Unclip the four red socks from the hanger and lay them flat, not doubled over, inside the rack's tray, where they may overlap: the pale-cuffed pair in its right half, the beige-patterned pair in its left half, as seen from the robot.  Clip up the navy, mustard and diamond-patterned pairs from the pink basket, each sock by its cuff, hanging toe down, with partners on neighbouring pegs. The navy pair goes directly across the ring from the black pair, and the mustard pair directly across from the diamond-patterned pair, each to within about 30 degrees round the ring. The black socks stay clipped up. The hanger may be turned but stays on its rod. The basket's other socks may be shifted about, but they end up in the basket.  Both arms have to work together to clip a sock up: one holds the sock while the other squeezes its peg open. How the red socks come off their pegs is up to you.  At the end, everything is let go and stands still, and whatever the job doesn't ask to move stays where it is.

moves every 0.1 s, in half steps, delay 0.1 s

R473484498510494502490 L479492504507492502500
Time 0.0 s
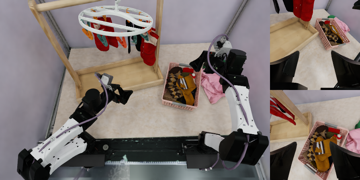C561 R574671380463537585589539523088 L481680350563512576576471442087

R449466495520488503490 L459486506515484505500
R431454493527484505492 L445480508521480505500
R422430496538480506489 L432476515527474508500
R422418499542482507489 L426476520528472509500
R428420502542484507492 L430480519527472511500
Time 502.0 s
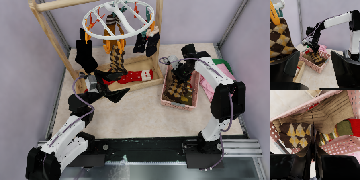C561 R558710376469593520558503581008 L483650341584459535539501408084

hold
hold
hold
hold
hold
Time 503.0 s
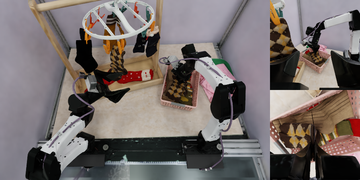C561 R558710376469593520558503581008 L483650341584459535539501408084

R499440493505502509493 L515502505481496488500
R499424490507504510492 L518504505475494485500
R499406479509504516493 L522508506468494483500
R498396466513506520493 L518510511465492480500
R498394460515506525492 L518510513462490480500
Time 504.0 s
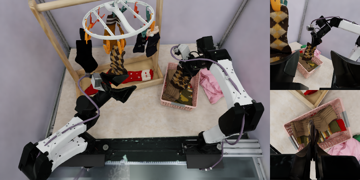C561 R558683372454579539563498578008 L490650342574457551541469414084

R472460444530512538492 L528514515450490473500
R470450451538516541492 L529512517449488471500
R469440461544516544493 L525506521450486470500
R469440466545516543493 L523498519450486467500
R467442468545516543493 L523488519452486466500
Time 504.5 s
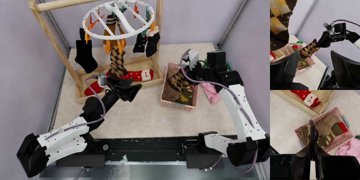C561 R555676360445560558570496571008 L496655343566465566540441430084

R464440471545516543493 L524482516453486464500
R467442471544516541493 L525484515453486464500
R475438474544520541492 L526488514453486464500
R481438474544522541493 L527492511453488464500
R484438474545524543493 L527492511453488464500
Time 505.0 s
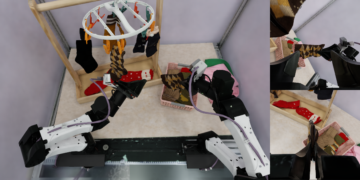C561 R548666349438526574575494566008 L501655346553476581531416455084

R488436476545528543493 L528492509453488464500
R494438479544530544493 L529494508453490464500
R504450496531528534493 L522494506465492475500
R516450499530532535493 L521498505467494476500
R518452502527532532493 L520498503470494479500
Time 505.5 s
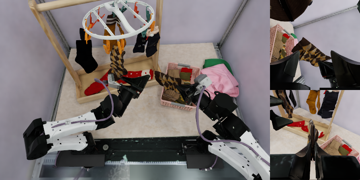C561 R543658342440497580580495560008 L505656348544489589518404479084

R513460493527528532493 L524494499471496478500
R514466495522524526493 L521492496478498482500
R527472511515526519493 L521496496475498482500
R528480515509522513493 L523496498474498481500
R524490514507518507493 L528494498472498479500
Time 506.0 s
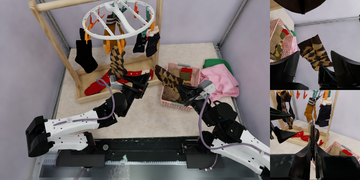C561 R542653339447482583584499554008 L508656349540498592508401494084

R514496509504512504493 L530496497471498481500
R511500506504508504493 L528500495471498481500
R507502504503506503493 L526500495471496481500
L521500496476498484500
L516500496482498489500
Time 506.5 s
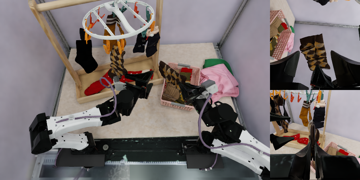C561 R544653341452479585587500549008 L511656350538508592498400509084

L511498495489500494500
R496502498 L509492492493500496500
R496504498 L509488492
R496504498 L509486492
L510486493
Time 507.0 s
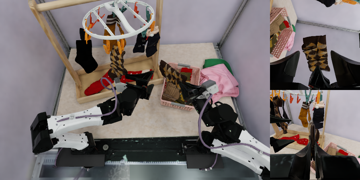C561 R544652341452478585587500549008 L512658350537513592496401515084

L509486495
L506494497
hold
hold
hold
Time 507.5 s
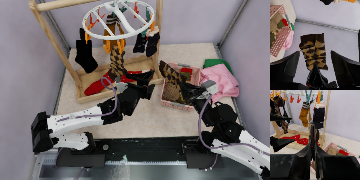C561 R544652341452478585587500549008 L513656349538512592494401516084

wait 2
L519506518496498498500
L534512531492494497500
L537512534492494497500
L533514532490494495500
L522508532490494495500
L517500533492492494500
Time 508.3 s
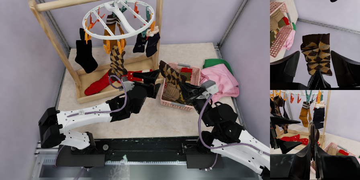C561 R544652341452478585587500549008 L520659353537516592494402520084

L514502533493492496500
L508506526494494497500
L504506521496496498500
L504502521
L505498523
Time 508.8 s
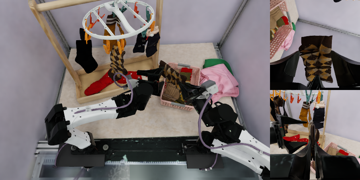C561 R544652341452478585587500549008 L524660356535519592492403523084

L508498523
L509500522
L505500517
L502498514
L497496511
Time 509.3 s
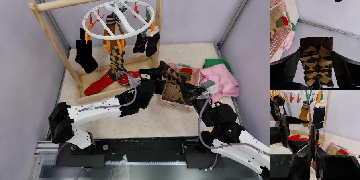C561 R544652341452479585587500549008 L526660358534520592492403524084

L497494511
L497494511
L497494511
L497496508
L500498506
L503498500
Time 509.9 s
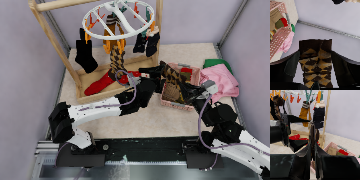C561 R544652341452479585587500549008 L526660359533520592492403523084

hold
hold
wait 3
L504498504
L510498507
L512498510
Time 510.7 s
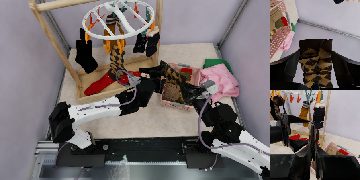C561 R544652341452479585587500549008 L526660360534520592492403524084

L514498512
L512498510
L512498510
L507496507
L504496504
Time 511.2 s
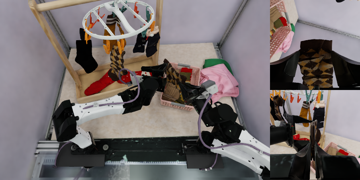C561 R544652341452479585587500549008 L529661362534520592492403524084

L501496501
L500496500
L500496500
L500496500
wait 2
R510500507499490501493
R522500515498482504493
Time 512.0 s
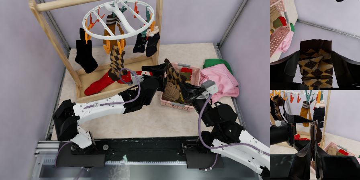C561 R544653341452479585587499549008 L529660362534520592491403524084

R528500518497474506493 L501496501496502507500
R513494502497464511493 L500496503493504512500
R482490481497450511493 L501498504489504518500
R461490470498452510493 L499516501488504519500
R467490473500458508493 L499532499486504524500
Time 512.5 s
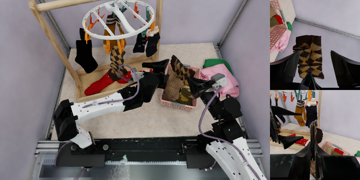C561 R554654347449481584585503552008 L530654363535520592491403524084

R475488482501464507493 L497540497485506528500
R489486491503470509493 L496536498485506528500
R500488500501476507493 L496530498486506526500
R493492496503474506493 L494530497486504524500
R488494490503478506493 L496534496489504521500
